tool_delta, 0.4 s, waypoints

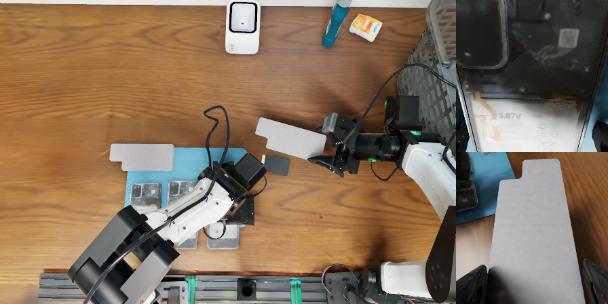R 197 806 274, -78 57 23, 29 1 96, 68. L -10 902 137, 1 100 -3, 100 -1 0, 85. Camera 919, 0 95 31, 100 0 0

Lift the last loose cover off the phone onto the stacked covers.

R514491528502500498490 L509501473494510502499
